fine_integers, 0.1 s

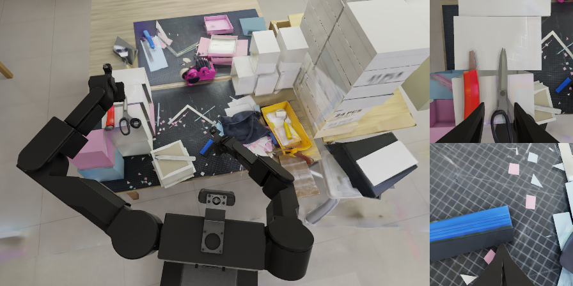R 539 33 14, 36 40 -84, 75 -66 0, 0. L 509 436 411, 33 8 -94, 25 -97 1, 34. Camera -84 -2 1266, 45 3 -89, 10 -99 2
53921,3339,1440,-25667,-11578,-7462,0,50861,43624,41124,-30334,-3904,-5340,3373

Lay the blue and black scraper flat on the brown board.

53906,3162,1587,-25718,-11564,-7522,0,50870,43622,41142,-30337,-3901,-5347,3478
